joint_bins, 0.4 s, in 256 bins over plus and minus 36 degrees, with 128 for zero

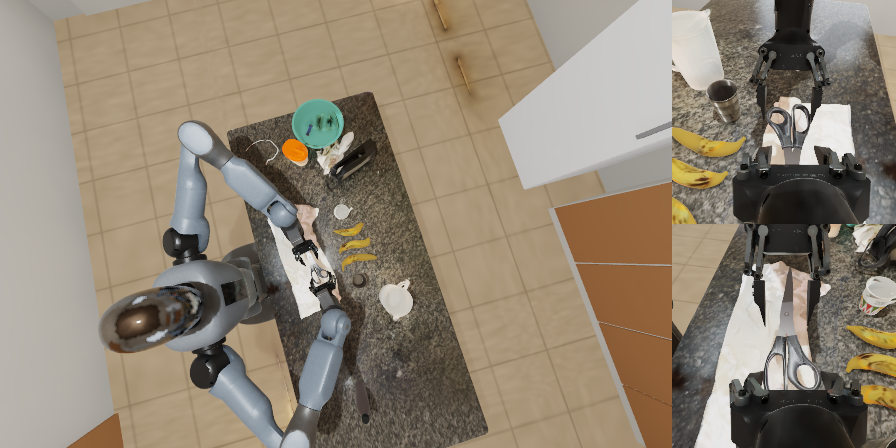R joints -130 -38 89 109 57 -21 -46, 382 -47 152, -9 55 -83, 99 15 -1, 74. L joints 113 36 -72 -123 -83 21 21, 365 19 180, 9 -65 -76, -98 -17 3, 56. Camera 476 8 1329, 3 12 -99, 96 -29 0

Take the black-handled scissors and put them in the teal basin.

130 127 126 128 129 129 128 83 140 139 126 131 126 121 117 137
